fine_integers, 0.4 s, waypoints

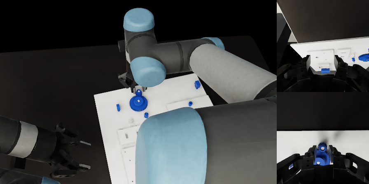R 657 -21 48, 0 0 -100, 24 -97 0, 28. L 402 130 98, 5 -67 -74, 100 7 0, 51. Camera 153 -10 755, 57 -1 -82, -2 -100 0
65713,-2103,4766,-31171,-3741,2,2757,40167,12970,9829,17224,18466,-6624,5144

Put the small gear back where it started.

65621,-2115,3892,-31170,-3735,13,2772,40182,12964,9831,17221,18463,-6627,5158
